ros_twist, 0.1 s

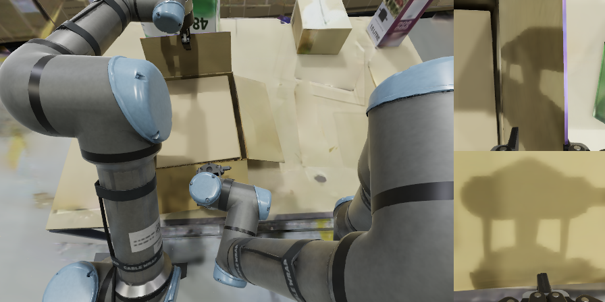R 255 25 91, 13 -7 -99, 12 -99 8, 0. L 814 150 307, 25 3 -97, 96 12 25, 39. Camera 64 -4 900, 44 0 -90, 1 -100 1

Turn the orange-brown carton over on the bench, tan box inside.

right_twist: {linear: {x: 0.007, y: 0.008, z: -0.036}, angular: {x: 0.01, y: -0.13, z: 0.01}}
right_gripper: {position: 0.000}
left_twist: {linear: {x: -0.059, y: -0.004, z: -0.019}, angular: {x: 0.03, y: -0.14, z: 0.00}}
left_gripper: {position: 0.040}
